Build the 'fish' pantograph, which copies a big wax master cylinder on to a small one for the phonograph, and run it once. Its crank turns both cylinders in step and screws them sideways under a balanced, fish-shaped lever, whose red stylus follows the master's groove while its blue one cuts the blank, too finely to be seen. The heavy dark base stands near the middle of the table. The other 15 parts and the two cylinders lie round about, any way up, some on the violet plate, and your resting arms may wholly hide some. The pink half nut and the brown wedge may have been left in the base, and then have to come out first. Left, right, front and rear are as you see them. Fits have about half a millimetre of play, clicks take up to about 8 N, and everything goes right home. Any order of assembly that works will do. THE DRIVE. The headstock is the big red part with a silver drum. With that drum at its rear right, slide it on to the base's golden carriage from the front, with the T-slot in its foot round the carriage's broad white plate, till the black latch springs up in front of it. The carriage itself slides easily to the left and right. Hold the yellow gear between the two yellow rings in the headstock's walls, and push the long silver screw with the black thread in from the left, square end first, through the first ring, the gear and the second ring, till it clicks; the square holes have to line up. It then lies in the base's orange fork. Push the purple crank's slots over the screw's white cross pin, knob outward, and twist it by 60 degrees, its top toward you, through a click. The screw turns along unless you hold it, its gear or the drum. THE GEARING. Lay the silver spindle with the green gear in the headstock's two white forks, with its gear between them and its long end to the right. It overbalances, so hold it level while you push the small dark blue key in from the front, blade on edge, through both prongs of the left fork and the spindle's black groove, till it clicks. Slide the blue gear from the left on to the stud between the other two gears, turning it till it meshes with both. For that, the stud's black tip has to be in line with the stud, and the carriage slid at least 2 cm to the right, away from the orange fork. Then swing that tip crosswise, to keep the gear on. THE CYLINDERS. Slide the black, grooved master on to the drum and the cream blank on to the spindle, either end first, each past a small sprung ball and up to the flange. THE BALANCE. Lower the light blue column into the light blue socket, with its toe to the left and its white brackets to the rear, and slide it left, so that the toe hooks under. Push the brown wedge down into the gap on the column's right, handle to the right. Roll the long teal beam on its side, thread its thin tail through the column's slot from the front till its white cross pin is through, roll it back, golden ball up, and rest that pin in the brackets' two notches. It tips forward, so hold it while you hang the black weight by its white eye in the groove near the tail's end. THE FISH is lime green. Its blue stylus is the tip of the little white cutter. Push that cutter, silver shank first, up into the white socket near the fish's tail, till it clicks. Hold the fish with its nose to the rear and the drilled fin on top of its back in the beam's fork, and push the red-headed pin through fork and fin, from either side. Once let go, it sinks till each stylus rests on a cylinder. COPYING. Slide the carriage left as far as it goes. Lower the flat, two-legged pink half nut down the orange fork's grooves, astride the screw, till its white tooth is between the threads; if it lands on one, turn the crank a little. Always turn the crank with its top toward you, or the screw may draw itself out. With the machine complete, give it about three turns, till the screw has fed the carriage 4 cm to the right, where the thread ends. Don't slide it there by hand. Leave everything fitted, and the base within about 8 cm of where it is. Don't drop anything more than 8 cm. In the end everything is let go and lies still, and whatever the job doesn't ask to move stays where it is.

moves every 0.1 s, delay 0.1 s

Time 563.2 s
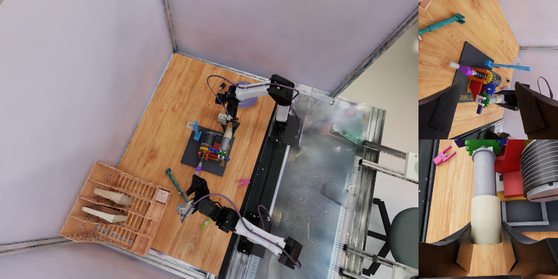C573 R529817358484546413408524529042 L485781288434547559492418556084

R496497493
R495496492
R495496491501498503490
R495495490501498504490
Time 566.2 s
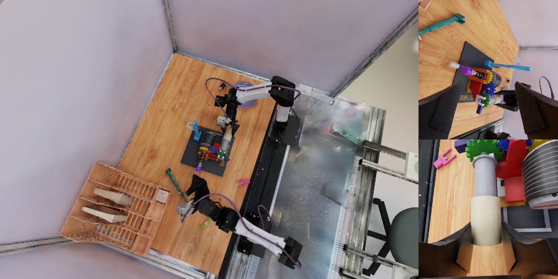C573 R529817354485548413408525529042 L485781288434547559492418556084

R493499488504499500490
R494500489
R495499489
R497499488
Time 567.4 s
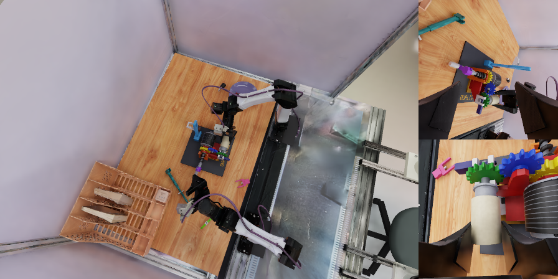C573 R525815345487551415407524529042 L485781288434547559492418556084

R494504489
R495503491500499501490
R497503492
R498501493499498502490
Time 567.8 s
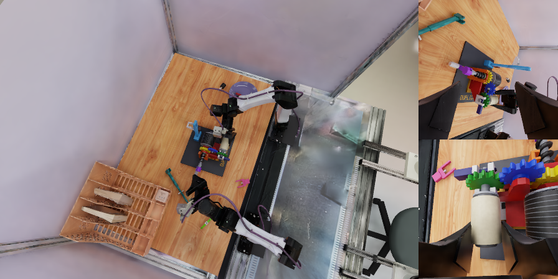C573 R524815342487551415407524529042 L485781288434547559492418556084

R499500493
R499499495
R498498496
R498499496
R497499496
R497500496
R497500496
R497499496
R497499496
R497500496
R497499496
R497499496
R497499496
R497499496
R497499497
R497499497
R497499497
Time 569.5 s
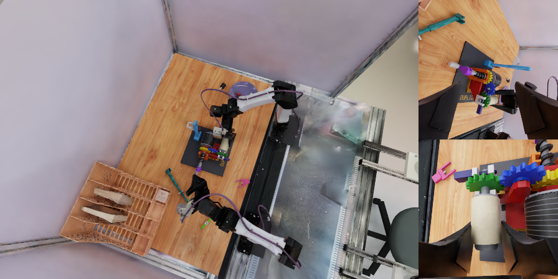C573 R524815341487551415407524529042 L485781288434547559492418556084

R497499497
R497499497
R497499497
R498500499
R498500501500500500490
R498500501
R498500501
R498500501500500501514
R498500501500500501509
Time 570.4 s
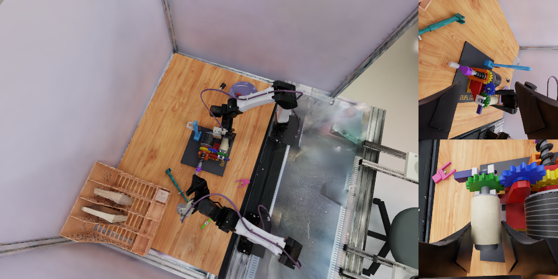C573 R524815341487551415407524529042 L485781288434547559492418556084

R498500501500500501509
R499504506
R501508510503503497500
R502508510504503497500
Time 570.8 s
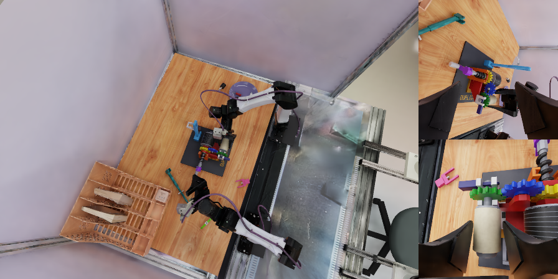C573 R523813339488547413406522525051 L485781288434547559492418556084

R504504516504503497500
R505500522504503497500
R505499522503502497500
R504496520503501498500
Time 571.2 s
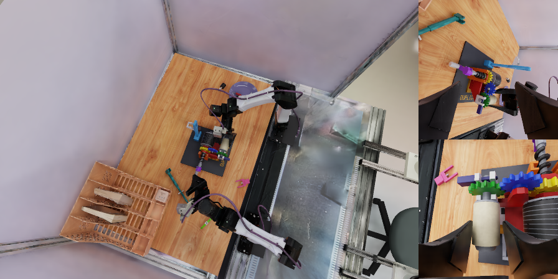C573 R523813342487548413406522526051 L485781288434547558492418556084

R506496516503500498500
R507496514502500497500
R507497513502500497500
R507497512502500497500
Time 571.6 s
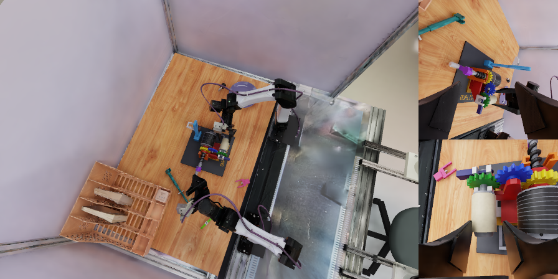C573 R523811346486549414406521527051 L485781288434547558492418556084

R507498512502500497500
R507498512501501496500
R507498511501501496500
R506500508501501496500
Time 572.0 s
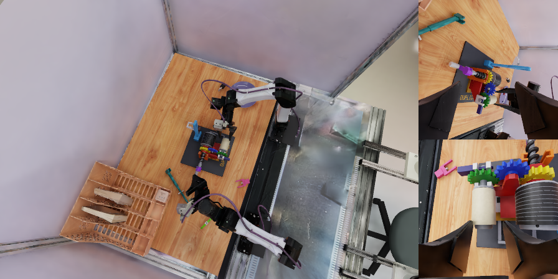C573 R523809349486549414406520527051 L485781288434547558492418556084

R506500505501500497500
R505501503501500497500
R505501503501501497500
R504501503501501497500
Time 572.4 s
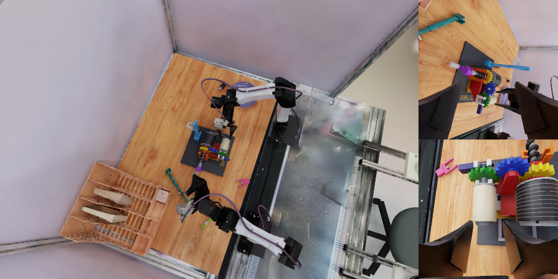C573 R524809350487549414406521527051 L485781288434547558492418556084

R504501503501501497500
R504501503501501497500
R502501502
R501501502
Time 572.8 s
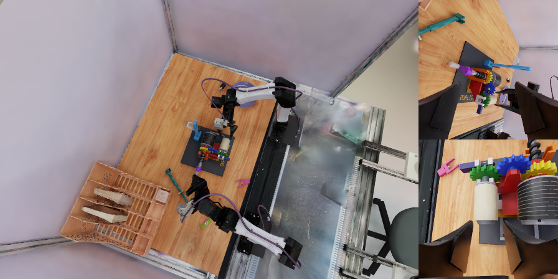C573 R525809350487550414406523527051 L485781288434547558492418556084

hold
R500502501
R500502501
hold
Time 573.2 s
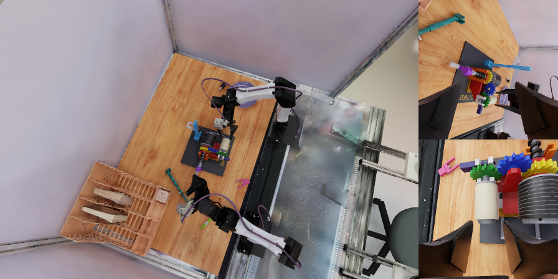C573 R525809350487550414407523527051 L485781288434547558492418556084

hold
hold
R497502514504502501490 L495486504496502501460
R495503527509505501490 L490473508492504501460
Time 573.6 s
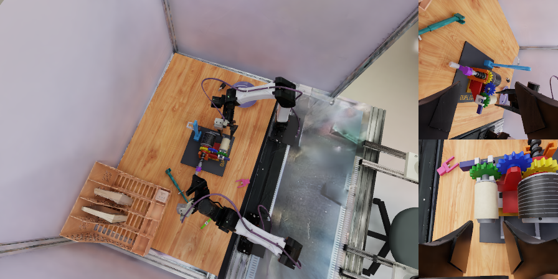C573 R525809351487551415407523528050 L485781288434547558492418556079

R493504539513507502493 L485460511489506502460
R495503531511505502500 L489467509490505503483
R498503533512504501500 L495480508487507501488
R500502536513503501500 L498491507484509499500
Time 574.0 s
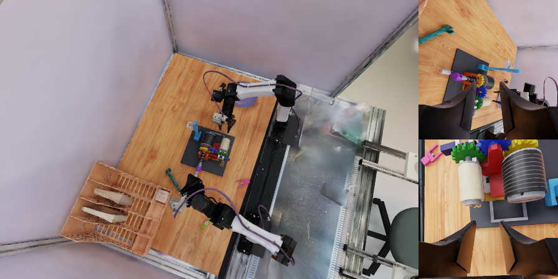C573 R523810360481558421409519536041 L479768291434547559497420560032

R500501544515505501500 L493488510481510499500
R503502549516505500500 L491492510481511501500
R507503548517505499500 L492500510481512501500
R509501548517504498500 L493508508480512500500
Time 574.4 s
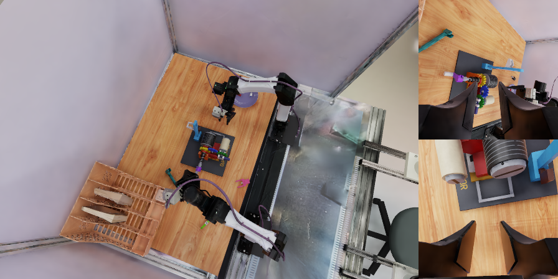C573 R522811374475568431411513545041 L475763295438554557504429570030

R508501533513502498500 L496510505484509499500
R509498533513502498500 L495513506485509500500
R512498535513502497500 L495516506485510501500
R514497543515503496500 L490516510484512502500
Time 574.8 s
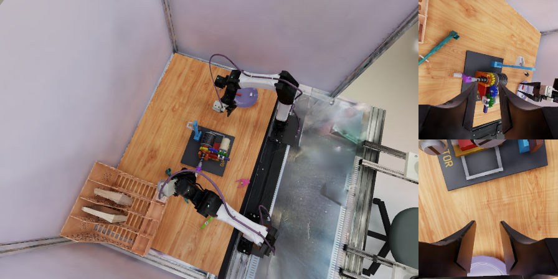C573 R524811385473577442414508550041 L472765297443562555510439579030

R511497533511502498500 L492513508487509502500
R509499533511501497500 L492516508487510502500
R507502535511501496500 L493519507486511502500
R505503543512502495500 L489520511485513503500
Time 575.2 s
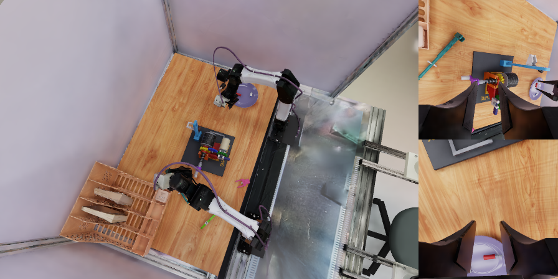C573 R526810397473583452416504555041 L469770300448567552518449584030

R501507548512502495500 L488526512484514502500
R498511547511502494500 L489529512484515501500
R495513546510501494500 L490528511484515502500
R495514545510501494500 L490527511485516502500
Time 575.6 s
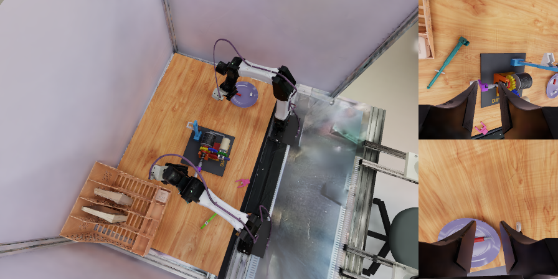C573 R525812411474589462419501559041 L464778304453573549529460587030

R496515545509501494500 L491528510485516502500
R497515544508500495500 L492528510485516502500
R497516544508500495500 L492534510484518502500
R499517544508500494500 L492538511483520501500
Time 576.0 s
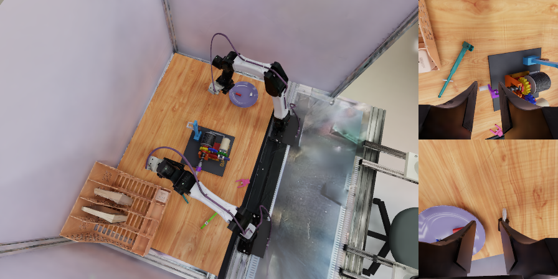C573 R522817425477593470421500561041 L460787308459579546541471586030

R501514533506500495500 L494531508486517501500
R502513529506500495500 L494534504485518501500
R503512527505499495500 L495536501485520501500
R502508521504499496500 L496527501487517501500
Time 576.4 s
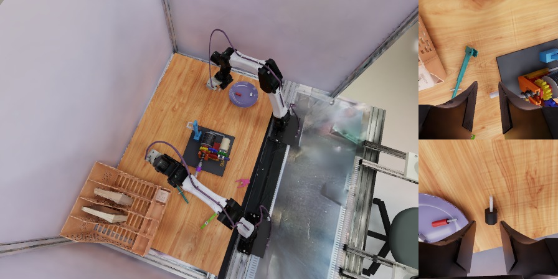C573 R521822436480595476422500562041 L457798310465584542555482582030

R503506514503499497500 L495533498487518500500
R505503504501499498500 L496534494486519499500
R503500500 L496529493488517500500
R503500499 L496527490489516499500
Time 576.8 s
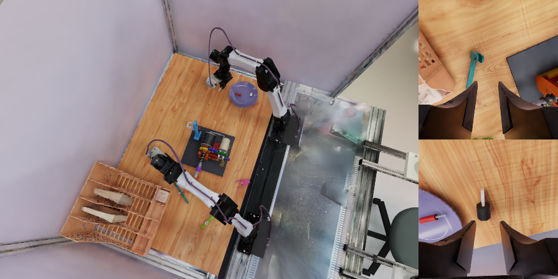C573 R521824440482596478422499562041 L454808310471588538568491573030

R503500499 L497524487490514499500
R503500499 L497520486491512499500
R503500499 L497518487492510499500
R502500499 L497515487493508499500
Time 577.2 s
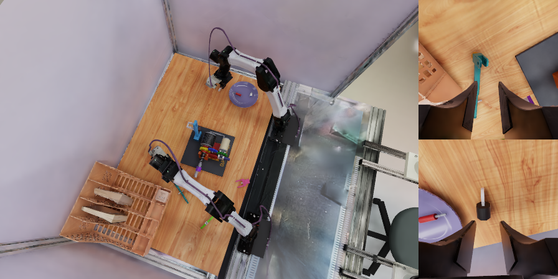C573 R521824441482596478421499562041 L453815309476591534577496564030

R502500499 L498512488494507498500
L499511489495506498500
L499511489495506498500
L500511490495505498500
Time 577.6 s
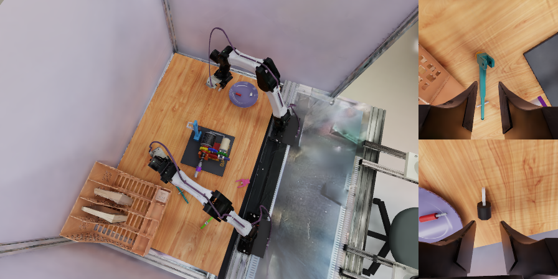C573 R522824441483596478421500561041 L451818307478592533580499559030

L501512490495505497500
L502510491496504497500
L502508492497503497500
L503505493497502497500
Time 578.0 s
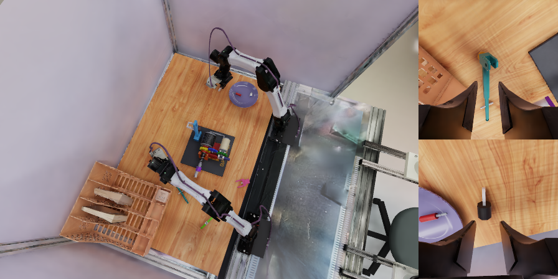C573 R522824441483596478421500561041 L451820306479592532583500556030

L504504495498501497500
L504504496498501497500
L504504495498501497500
L504504496498501497500
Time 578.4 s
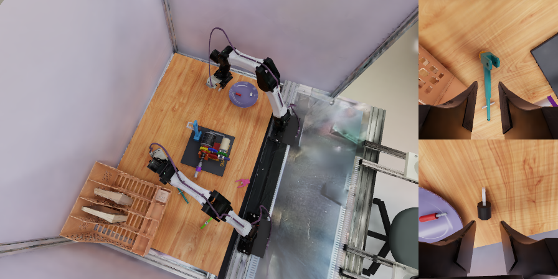C573 R522824441483596478421500561041 L450821305479593531583500556030

L503503497
L502501499
hold
L500498501
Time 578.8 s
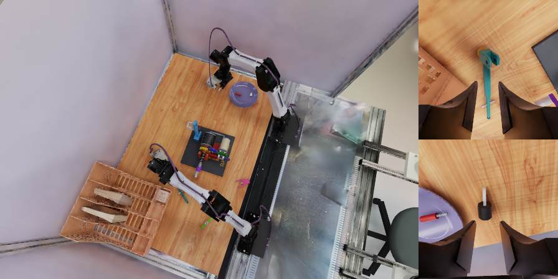C573 R522824440483596478421500562041 L451822304482594529584499555030

L499498501
L499498501
hold
hold
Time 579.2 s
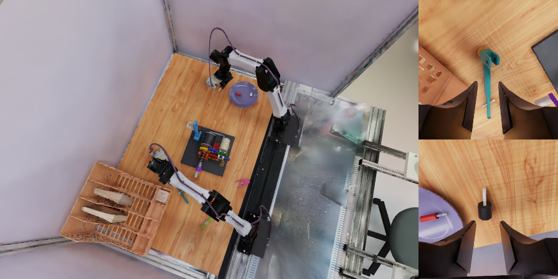C573 R522824440483596478421500562041 L451821304481594529584499555030

hold
R500508500
R499516500
R498521501501499500500
R495519504
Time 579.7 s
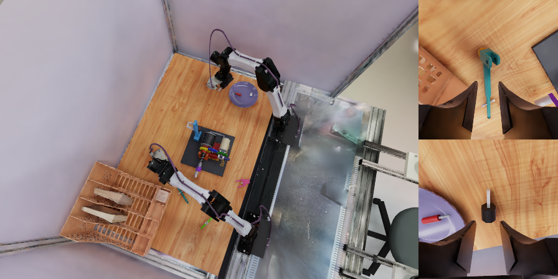C573 R523826439485596477421503562041 L451821304481594529584499555030

R493517506503500502500
R494517506
R494515505
R494514505
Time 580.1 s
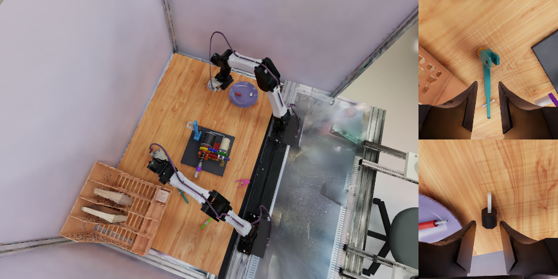C573 R523830439484596477421501562041 L451821304482594530584499555030

R494515505
R495516504
R496518504
R497516503
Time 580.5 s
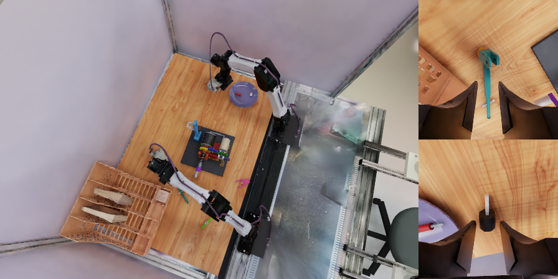C573 R523831440483596479421500562041 L451821304482594530584499555030

R497514503
R497513503
R497512503
R497512502
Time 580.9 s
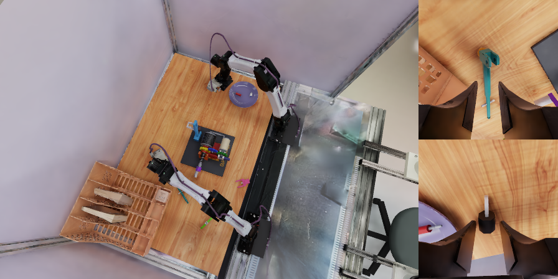C573 R523832440483596479421499562041 L451821304482594530584499555030

R497512502
R498511502
R498506502
R498502501
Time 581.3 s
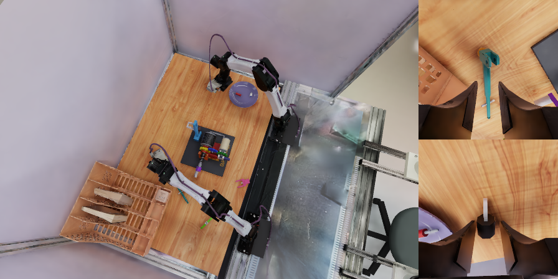C573 R523835440483596479421500561041 L451821304482594530584499555030

R499502501
R499502501
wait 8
R499502500500499500460
R499502500500499500460
R499502500500499500473
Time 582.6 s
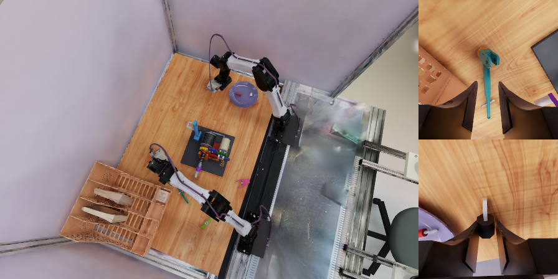C573 R522834441484596479421500562027 L451821304482594530584499555030

R499501499499500500475
R499501499499500500475
R499502500499500500475
R500495500
R500488499
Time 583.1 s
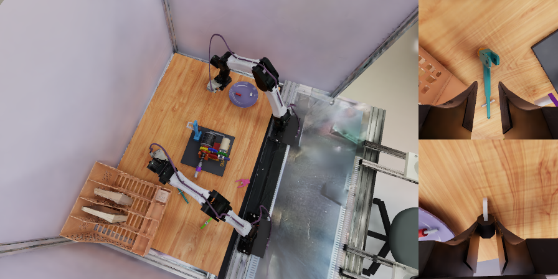C573 R522835441484596479421500562026 L451821304482594530584499555030

R500475499
R500462500
R500463499
R501466498
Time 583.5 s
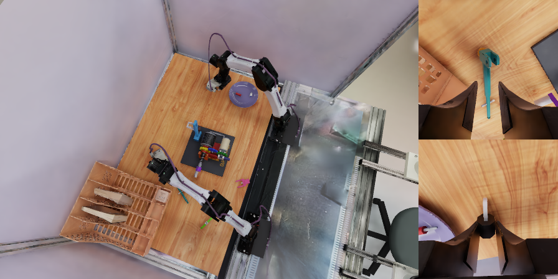C573 R522832441484596478421501562026 L451821304482594530584499555030

R504475496
R505478495
R502478497
R501478498
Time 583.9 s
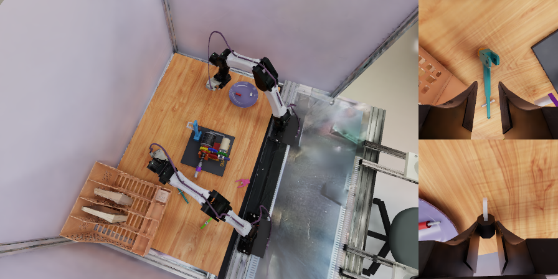C573 R522831441485596478421502562026 L451821304482594530584499555030

R500479499
R499481500502500503490
R499484500502500503490
R499488500
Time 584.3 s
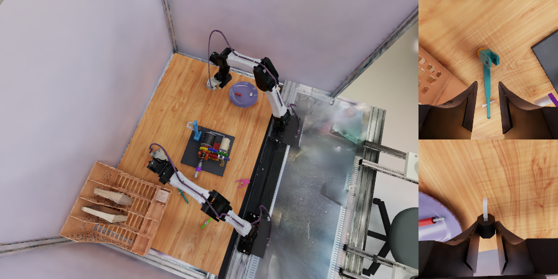C573 R523827441485596478421502561026 L451821304482594530584499555030

R499495501
hold
R499504500
R499504500
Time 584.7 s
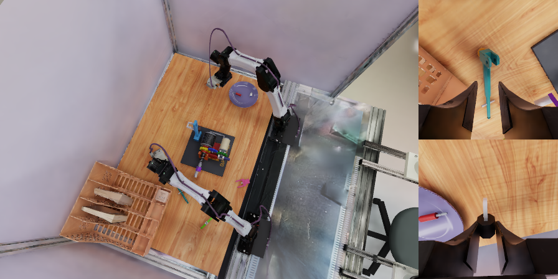C573 R522824441483596479421500561026 L451821304482594530584499555030

R499504500
R499504500
R499504500
R499504500
R499504500
R499504500
R499504500
R499503500
R500503500
R500503499
R500503499
R491490483501504499490
R483477467503509499490
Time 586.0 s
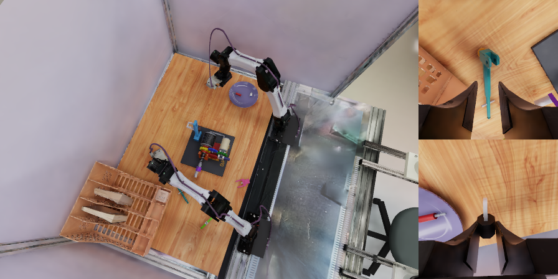C573 R522824441483596479421499562026 L451821304482594530584499555030

R477464451505514500490
R474451441508516502490
R479442439509519505490
R487442443508522506490
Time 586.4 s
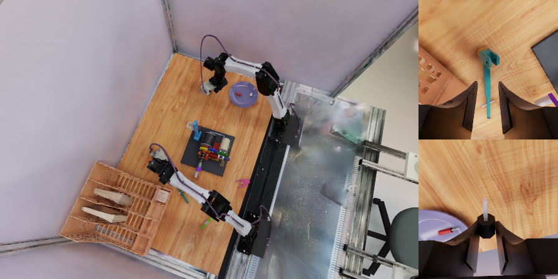C573 R514818427482597482426499567026 L451821304482594530584499555030

R494449445506525506490
R498455445505525505490
R502458442503525506490
R503457441502525508490
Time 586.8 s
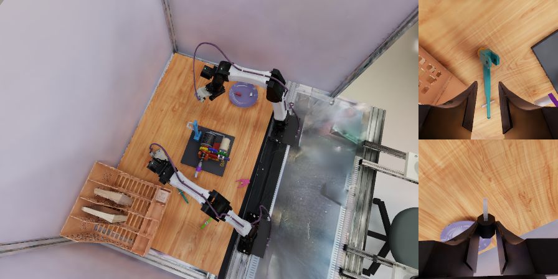C573 R510804409474596491439491579026 L451821304482594530584499555030

R507456441500525511490
R510455443498526512490
R512460450497524512490
R511464457496523512490
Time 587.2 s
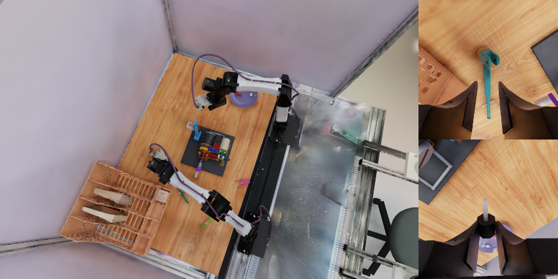C573 R511792388465593494454489588026 L451821304482594530584499555030

R511470463496521511490
R508479477498517508490
R508479477497516509490
R510477475496515510490
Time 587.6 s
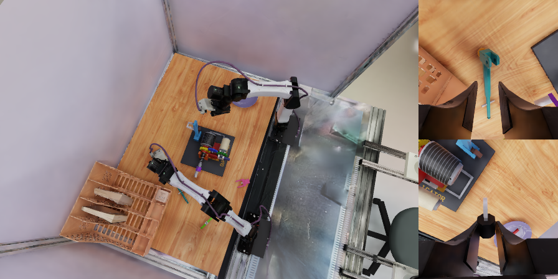C573 R513784376457590494468491594026 L451821304482594530584499555030

R512472469494516511490
R509474475496512511490
R506476473495512511490
R504480472494512509490
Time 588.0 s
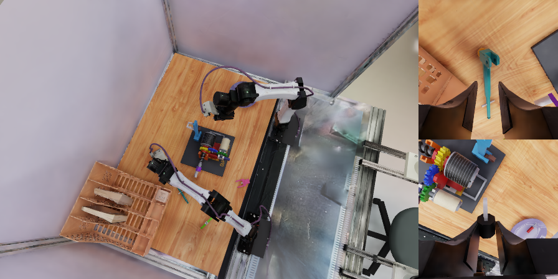C573 R517779366452588493477495597026 L451821304482594530584499555030

R504480464493511509490
R496487459494506507490
R488491460496503506490
R479495462498501505490
